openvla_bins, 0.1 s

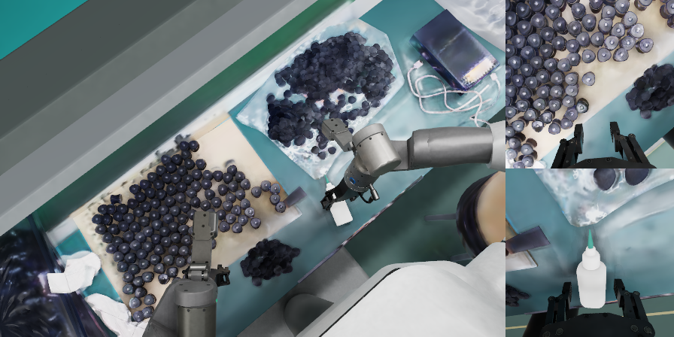R 193 72 1029, -8 40 91, 93 -30 21, 55. L -88 202 932, 0 -4 100, 100 2 0, 35. Camera 1054, 0 -22 -98

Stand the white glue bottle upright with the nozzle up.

128 129 130 128 128 128 189 128 128 128 128 128 128 117
